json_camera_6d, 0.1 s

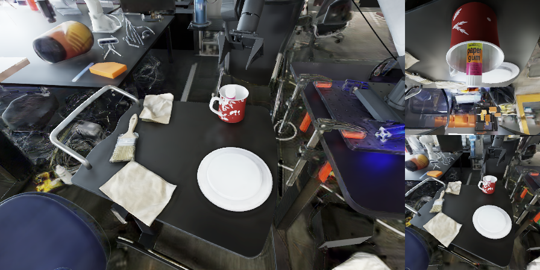R 88 -203 550, -27 96 11, 91 29 -29, 74. Camera 438, 0 -71 -70
{"arm": {"position": [0.088, -0.203, 0.550], "rotation": [0.311, -0.022, 0.950, 0.913, 0.286, -0.292], "gripper": 0.074}}

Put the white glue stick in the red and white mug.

{"arm": {"position": [0.090, -0.212, 0.538], "rotation": [0.322, -0.011, 0.947, 0.912, 0.270, -0.308], "gripper": 0.074}}
